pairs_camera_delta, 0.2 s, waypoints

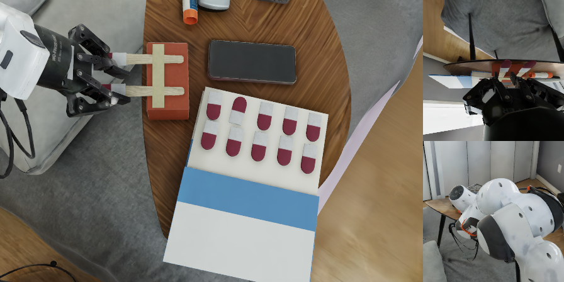R -144 -87 620, 58 17 79, -6 -96 26, 40. Camera 629, 3 -27 -96

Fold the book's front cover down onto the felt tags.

position x=-2 y=-2 z=-7 rotation rx=+0.2 ry=-0.7 rz=+0.4 grip=+1
